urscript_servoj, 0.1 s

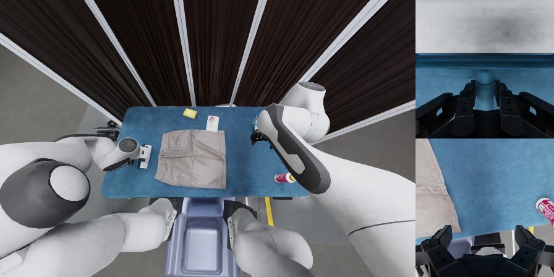R joints 8 -14 -10 -134 -1 105 -40, 400 -266 288, -26 2 -97, -10 -99 0, 85. L joints 7 7 32 -156 83 163 -2, 305 502 61, -1 44 -90, -100 -6 -2, 25. Camera 190 -3 874, 35 3 -94, 11 -99 1
servoj([0.1350, -0.2402, -0.1706, -2.3308, -0.0235, 1.8353, -0.7027]) # right
rq_move(0) # right
servoj([0.1175, 0.1240, 0.5555, -2.7231, 1.4532, 2.8426, -0.0265]) # left
rq_move(179) # left

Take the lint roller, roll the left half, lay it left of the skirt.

servoj([0.1202, 0.2417, 0.5459, -2.6629, 1.4671, 2.9045, -0.0732]) # left
rq_move(254) # left
